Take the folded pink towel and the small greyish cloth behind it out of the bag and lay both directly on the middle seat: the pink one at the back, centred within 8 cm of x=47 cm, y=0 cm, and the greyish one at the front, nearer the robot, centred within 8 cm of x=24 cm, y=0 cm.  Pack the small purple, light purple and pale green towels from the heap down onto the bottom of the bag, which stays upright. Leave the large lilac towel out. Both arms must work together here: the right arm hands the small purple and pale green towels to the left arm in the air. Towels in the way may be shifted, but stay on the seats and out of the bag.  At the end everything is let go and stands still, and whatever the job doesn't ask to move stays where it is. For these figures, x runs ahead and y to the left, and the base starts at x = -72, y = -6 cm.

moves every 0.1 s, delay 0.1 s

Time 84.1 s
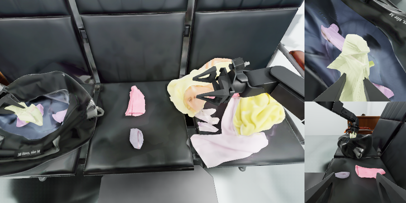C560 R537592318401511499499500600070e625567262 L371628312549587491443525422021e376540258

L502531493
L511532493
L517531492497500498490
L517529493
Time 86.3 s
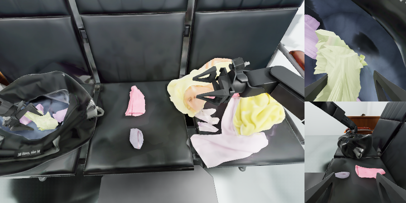C560 R537592318401511499499500600070e625567262 L374645308548587489444521420068e382550264

L499499502
L499499502
hold
L493489502
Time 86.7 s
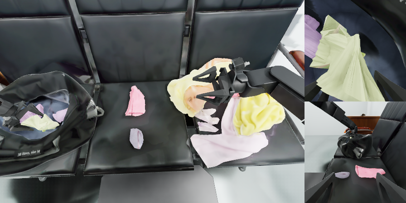C560 R537592318401511499499500600070e625567262 L374645308548587489444521420070e382550264

L487478503
L480457508
L469440509
L483436509502499502500
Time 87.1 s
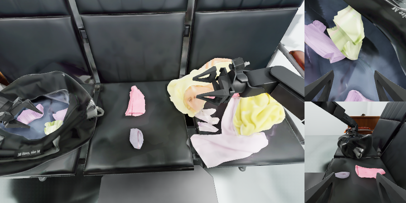C560 R537592318401511499499500600070e625567262 L374639309550585487444521420070e380547263

L504441508
L531445507502503500500
L542444509502504500500e488464481
L536453507503504499500e492471487
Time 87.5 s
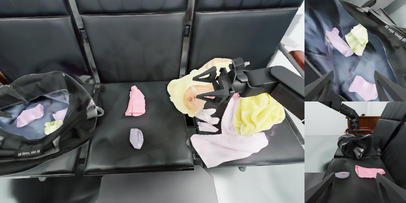C560 R537592318401511499499500600070e625567262 L375614312549587488446519418070e373532256

L524464505503504500500
L509484499
L499493498
L494496499
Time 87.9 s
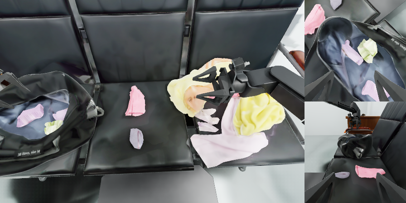C560 R537592318401511499499500600070e625567262 L385603314549586488443522421070e371525253

L493496499
L493496499
L493496499
L495497499
L497499500
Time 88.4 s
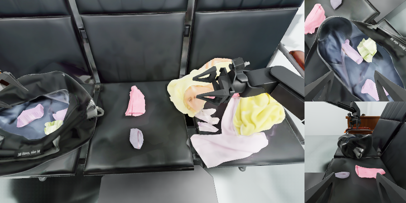C560 R537592318401511499499500600070e625567262 L384602314549586489443522420070e371524252

hold
hold
hold
hold
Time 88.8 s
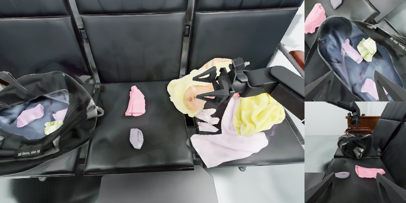C560 R537592318401511499499500600070e625567262 L384602314549586489444522420070e371524252

hold
hold
hold
hold
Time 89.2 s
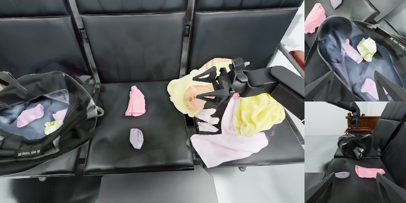C560 R537592318401511499499500600070e625567262 L384602314549587489443522420070e371524252

hold
hold
hold
hold
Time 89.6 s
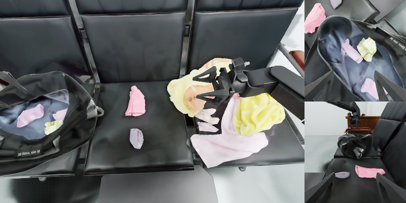C560 R537592318401511499499500600070e625567262 L384602314549587489443522420070e371524252

done
